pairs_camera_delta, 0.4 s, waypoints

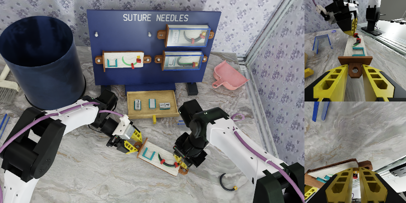R 97 198 796, -25 63 74, 69 65 -32, 11. L -53 150 824, 81 57 13, -44 75 -50, 28. Camera 841, 11 -51 -85

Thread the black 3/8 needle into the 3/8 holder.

R: position x=-9 y=+5 z=-5 rotation rx=-0.9 ry=+6.4 rz=+11.4 grip=-11 | L: position x=+0 y=-1 z=+0 rotation rx=+0.2 ry=-0.3 rz=+0.4 grip=-14
